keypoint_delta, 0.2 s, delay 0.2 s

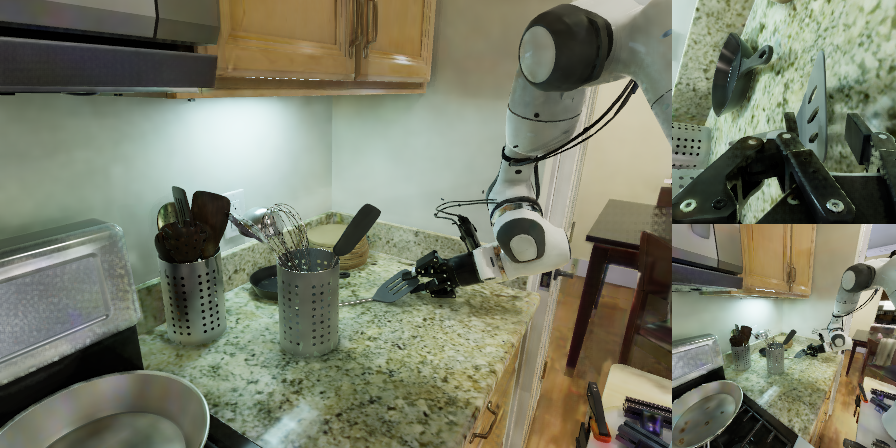R 184 451 914, -86 41 31, 48 85 21, 41. Camera 493, 0 32 95, 100 -1 0

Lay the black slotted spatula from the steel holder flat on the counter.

R542450484503506499500498497
